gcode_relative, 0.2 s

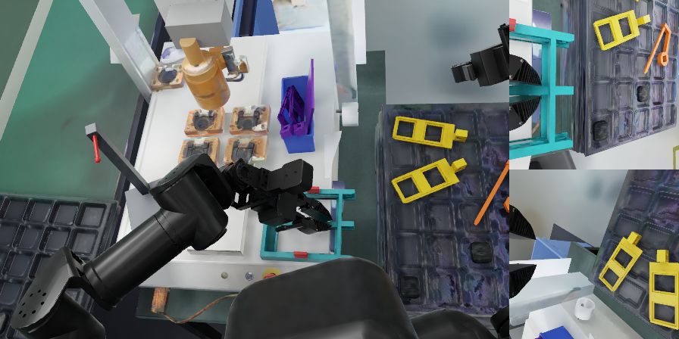R 492 -393 224, 59 3 -80, -7 100 -1, 26. L 378 -79 38, -23 -60 -77, -93 37 -1, 11. Camera -1 -9 967, 50 3 -86, -25 -95 -18

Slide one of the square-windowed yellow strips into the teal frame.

T1 G91 G1 X0.1 Y-33.5 Z-7.2 A12.3 B1.7 C-14.3 S26.9
T2 G91 G1 X0.0 Y0.0 Z0.0 A0.0 B0.0 C0.0 S0.0
